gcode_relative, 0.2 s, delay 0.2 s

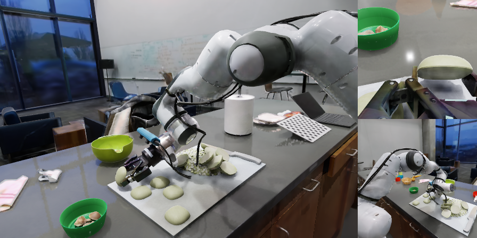R 699 223 39, 19 89 -42, 98 -21 0, 64. Camera 51 507 429, 73 -64 -26, -67 -74 -4

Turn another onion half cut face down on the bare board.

G91 G1 X0.2 Y-0.5 Z0.6 A0.0 B0.0 C0.0 S76.4
